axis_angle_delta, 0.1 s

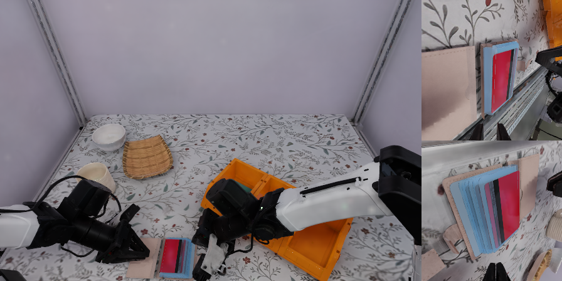R 178 52 51, 13 68 -72, 13 71 69, 0. L 138 178 53, -1 -75 -66, 1 -66 75, 12. Camera -165 -3 668, 76 3 -65, 3 -100 -2

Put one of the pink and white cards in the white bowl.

left position: 0.5 -1.3 -0.7; rotation: -0.60 -0.14 -0.79 0.9; gripper: 1.2
